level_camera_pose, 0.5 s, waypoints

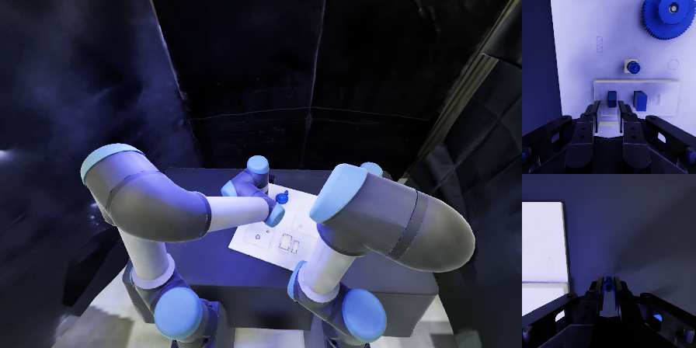R 354 877 510, -1 100 -1, 94 0 -34, 12. L -27 878 554, -1 100 -1, 94 0 -34, 21. Camera 932, -2 76 65, 100 2 0
R589719378499600499594500466012 L493720388499600499594500466021

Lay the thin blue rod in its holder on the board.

R547708373493598483594500466000 L454715399488594468594500466021
